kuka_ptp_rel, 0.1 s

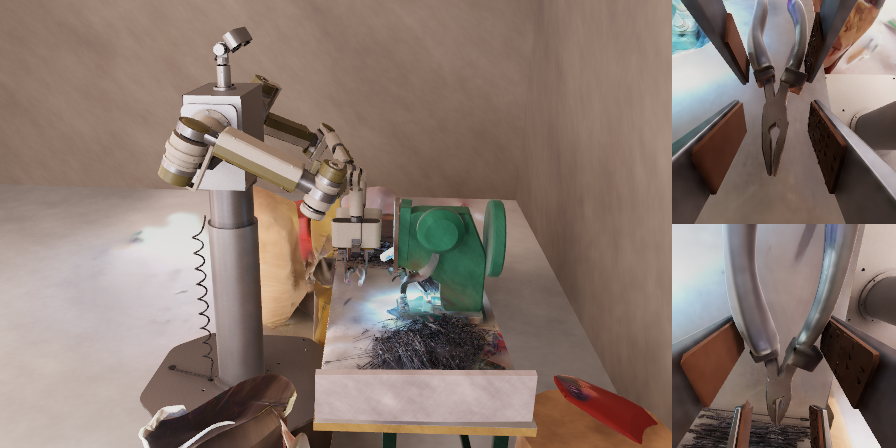R joints -26 92 -80 -116 -87 -9, 391 3 73, 1 0 -100, -100 -4 -1, 55. L joints 31 52 -105 -80 41 29, 389 63 89, 1 -66 -76, -100 -1 0, 46. Camera 522 -1837 901, -10 93 -34, 99 11 0

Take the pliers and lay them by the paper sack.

R: GRIP(14.5)
L: PTP_REL {A1 0.30, A2 0.14, A3 0.28, A4 0.11, A5 -0.14, A6 0.15}
L: GRIP(43.7)
